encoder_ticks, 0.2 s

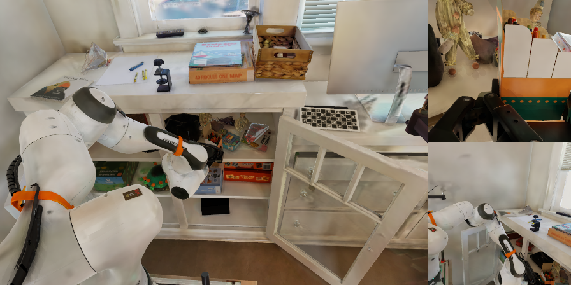R joints 39 76 -39 -107 -150 124 30, 699 -108 67, 95 -25 -19, -26 -97 1, 57. Camera -186 -253 853, 76 12 -64, 10 -99 -7
2491,2907,1609,833,343,3464,2391,57

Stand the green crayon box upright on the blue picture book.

2574,2846,1610,743,460,3486,2346,57
